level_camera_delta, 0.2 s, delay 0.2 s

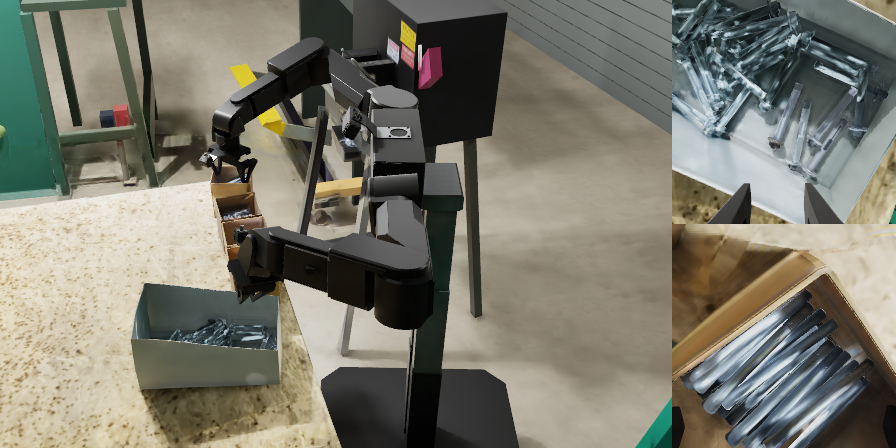R -292 1099 1844, -1 100 -2, -82 0 58, 98. L -183 1011 1214, -30 94 18, 86 19 47, 25. Base. Camera 1203, 0 56 83, 100 0 0

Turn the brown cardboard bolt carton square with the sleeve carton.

R499507506502479499502 L500500500500500500501 B500500499
